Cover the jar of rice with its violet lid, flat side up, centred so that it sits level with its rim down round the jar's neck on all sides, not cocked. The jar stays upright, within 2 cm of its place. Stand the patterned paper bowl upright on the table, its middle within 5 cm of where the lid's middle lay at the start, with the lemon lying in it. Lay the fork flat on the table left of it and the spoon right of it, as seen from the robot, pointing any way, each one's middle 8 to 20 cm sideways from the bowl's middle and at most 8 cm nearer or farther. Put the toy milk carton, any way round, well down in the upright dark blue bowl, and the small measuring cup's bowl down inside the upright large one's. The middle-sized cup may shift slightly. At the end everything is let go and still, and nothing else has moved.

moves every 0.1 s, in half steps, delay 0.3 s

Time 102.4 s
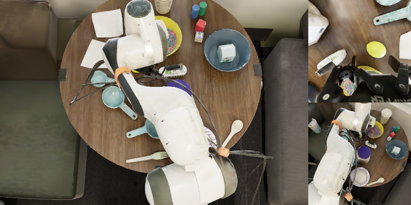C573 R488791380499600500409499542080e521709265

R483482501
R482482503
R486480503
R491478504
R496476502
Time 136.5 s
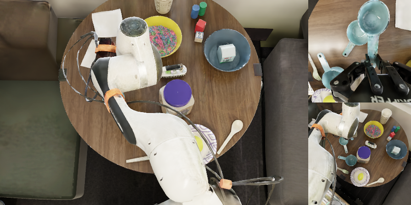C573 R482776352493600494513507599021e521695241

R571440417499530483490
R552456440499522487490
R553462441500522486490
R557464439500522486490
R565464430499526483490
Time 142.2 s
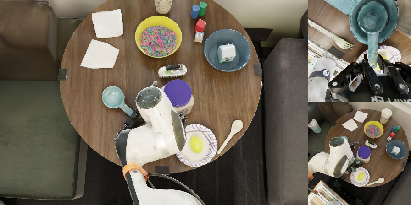C573 R520790307526596488566492574034e522689202

hold
hold
hold
hold
hold
hold
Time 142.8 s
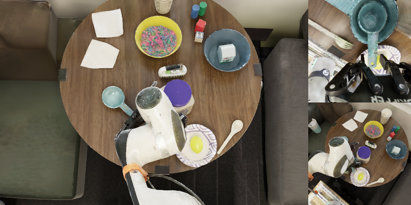C573 R520790306526596488566491575043e522689201

R497470501
R493438503
R492406505500500500540
R491386506502500501540
R494380506502500501540
R496380507502500501533
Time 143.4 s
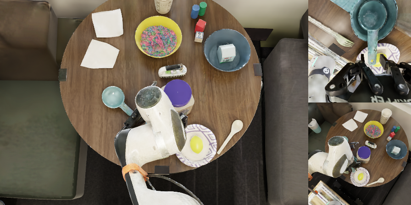C573 R520786306527596487566492575044e522690200

R496418507501502503524
R497454508499502502515
R499484509498502503506
R501498510
R501500510
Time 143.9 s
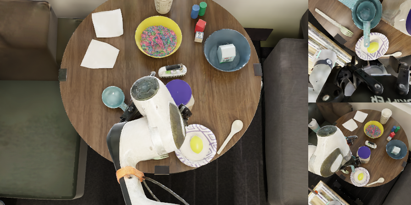C573 R519766306527596489565490575089e522690195

R501500510
R501500510
R499500509
R498498506
hold
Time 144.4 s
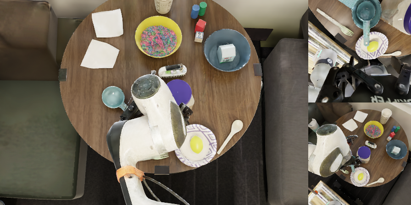C573 R519765306527596488566491575089e522690196

hold
hold
hold
hold
hold
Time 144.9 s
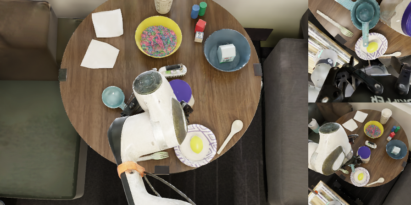C573 R519765307526596487566492575089e522690198

hold
hold
hold
hold
hold
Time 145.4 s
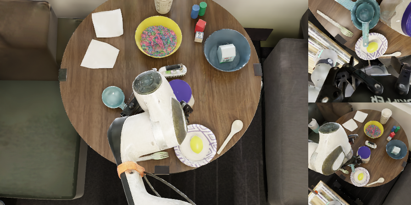C573 R519765307526596487566492575089e522690198

hold
hold
hold
hold
hold
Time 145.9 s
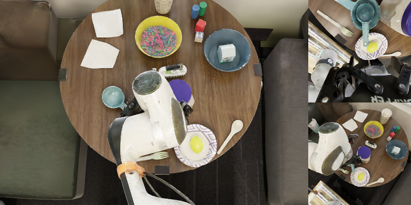C573 R519765307526596488566492575089e522690197

done
